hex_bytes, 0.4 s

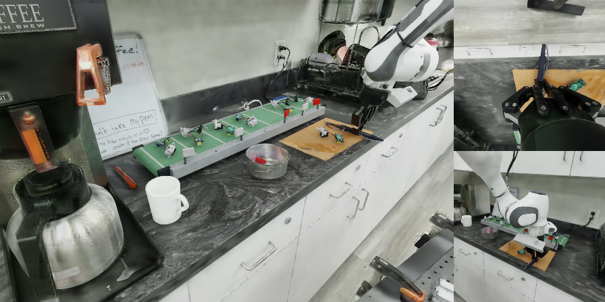R 459 401 851, -9 99 12, -77 1 -64, 20. Camera 425, 0 49 87, 100 1 0

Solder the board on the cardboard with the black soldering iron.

8018027F9800800800FF9
